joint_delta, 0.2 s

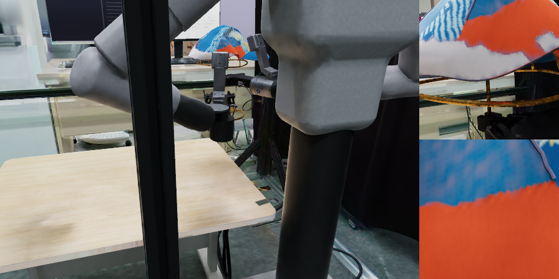R joints 19 27 -74 -104 25 -6 -44, 424 82 315, 89 46 -1, 46 -89 0, 4. L joints -3 51 70 -109 -20 -28 46, 370 102 269, 94 -34 1, -34 -94 0, 43. Camera -570 431 513, 89 -28 -37, -30 -96 1

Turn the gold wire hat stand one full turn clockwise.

R500500500500500500500496 L489491499509489503492501
